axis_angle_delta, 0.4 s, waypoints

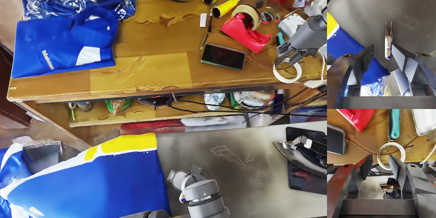R 677 -315 58, 7 0 -100, -1 -100 0, 40. L 328 24 -42, 6 -2 -100, -52 -85 -1, 41. Camera 311 96 685, 34 -3 -94, -5 -100 1

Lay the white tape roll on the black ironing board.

right position: -0.5 0.7 -3.5; rotation: 0.19 0.54 0.82 0.5; gripper: 4.1
left position: 7.8 10.1 6.1; rotation: 0.26 0.56 0.79 6.6; gripper: 4.2
